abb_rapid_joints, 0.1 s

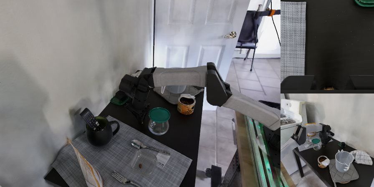R joints 5 159 150 -64 5 15, 544 47 14, 29 -6 -95, -18 -98 1, 13. Camera 317 551 558, 34 -75 -57, -92 -39 -3
MoveAbsJ [5.3,158.6,149.6,-64.5,5.1,14.8], vmax, fine, tool0;
g_MoveTo 12.8;

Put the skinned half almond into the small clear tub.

MoveAbsJ [5.7,153.5,144.4,-60.8,5.8,13.9], vmax, fine, tool0;
g_MoveTo 6.9;
